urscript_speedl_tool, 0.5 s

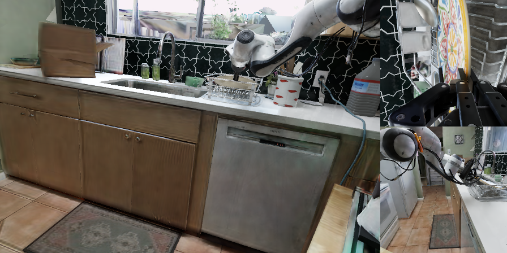R 271 107 1260, 15 55 82, -14 83 -54, 7. Camera 256, 3 32 95, 100 -10 0

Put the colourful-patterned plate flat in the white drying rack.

speedl(in_tool([-0.005, 0.006, -0.014, 0.15, -0.01, 0.00]), a=5)
rq_move(255)
